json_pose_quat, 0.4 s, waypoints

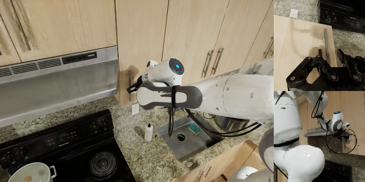R 593 157 739, 67 27 -70, -37 93 0, 46. Camera -85 388 1282, 74 -28 -61, -34 -94 1
{"arm": {"position": [0.593, 0.157, 0.739], "rotation": [0.383, -0.173, 0.905, 0.076], "gripper": 0.046}}

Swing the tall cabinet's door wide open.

{"arm": {"position": [0.620, 0.165, 0.732], "rotation": [0.383, -0.173, 0.905, 0.072], "gripper": 0.003}}
